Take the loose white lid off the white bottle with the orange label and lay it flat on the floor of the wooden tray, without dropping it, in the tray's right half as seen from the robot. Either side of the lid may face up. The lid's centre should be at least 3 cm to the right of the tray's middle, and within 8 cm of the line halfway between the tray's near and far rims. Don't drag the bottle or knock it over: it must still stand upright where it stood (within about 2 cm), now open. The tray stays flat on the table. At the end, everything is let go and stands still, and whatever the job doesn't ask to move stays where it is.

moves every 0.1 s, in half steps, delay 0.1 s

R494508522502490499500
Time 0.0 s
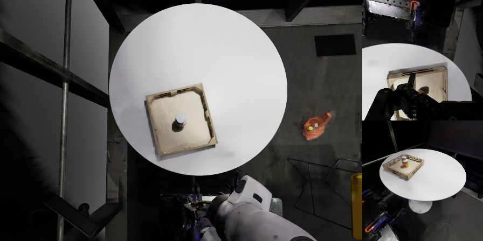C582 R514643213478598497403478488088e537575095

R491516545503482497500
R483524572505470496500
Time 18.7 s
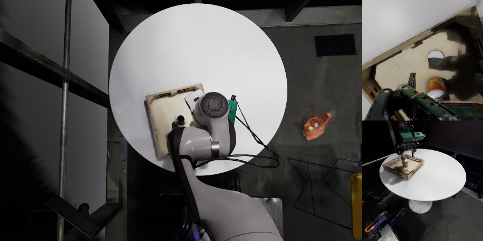C582 R518699275499600500473499404087e528573173

hold
hold
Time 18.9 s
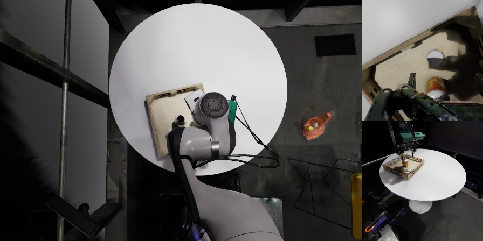C582 R518699275499600500473499404087e528573173

hold
hold
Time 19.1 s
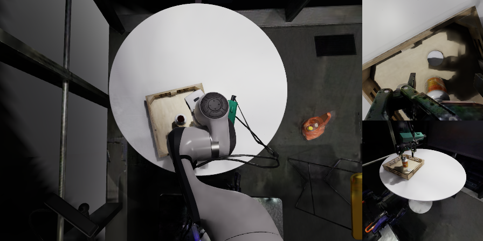C582 R518699275499600500473499404087e528573173

hold
hold
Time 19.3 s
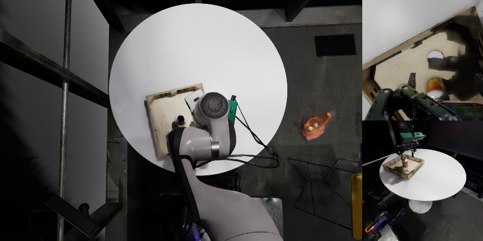C582 R518699275499600500473499404087e528573173

done
